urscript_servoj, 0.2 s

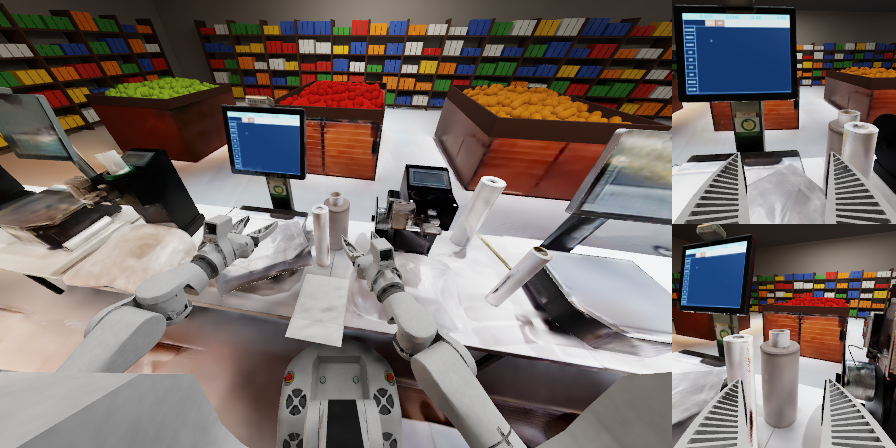R joints -102 -12 -21 -129 0 -16 -12, 374 -52 298, 95 22 -21, 22 -98 0, 90. L joints 105 35 -11 -127 -35 16 -1, 416 269 329, 94 -23 -24, -24 -97 0, 95. Base. Camera -98 26 775, 75 -1 -66, 0 -100 1
servoj([-1.7824, -0.2037, -0.3750, -2.2431, 0.0045, -0.2838, -0.2041]) # right
rq_move(64) # right
servoj([1.8281, 0.6132, -0.1970, -2.2196, -0.6053, 0.2753, -0.0235]) # left
rq_move(53) # left
set_base([0.000, 0.000, 0.0000])

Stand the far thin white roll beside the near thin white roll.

servoj([-1.8538, -0.2095, -0.3552, -2.2637, -0.0007, -0.2353, -0.2389]) # right
rq_move(60) # right
rq_move(51) # left
set_base([0.000, 0.000, 0.0005])
